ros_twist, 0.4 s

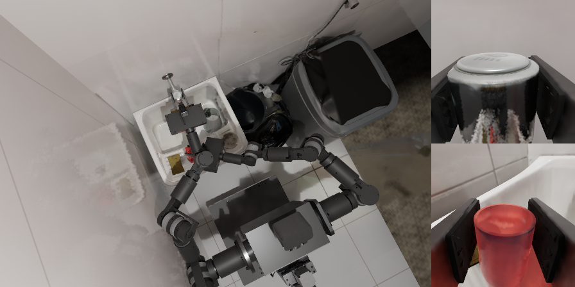R 515 207 63, 60 76 -25, 74 -64 -19, 32. L 716 147 287, 99 -10 11, -10 -99 0, 39. Camera 267 182 1394, 17 -8 -98, -43 -90 0

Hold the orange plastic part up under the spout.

right_twist: {linear: {x: 0.000, y: 0.000, z: 0.000}, angular: {x: 0.00, y: 0.00, z: 0.00}}
right_gripper: {position: 0.015}
left_twist: {linear: {x: -0.001, y: -0.004, z: 0.000}, angular: {x: 0.00, y: 0.00, z: -0.02}}
left_gripper: {position: 0.034}
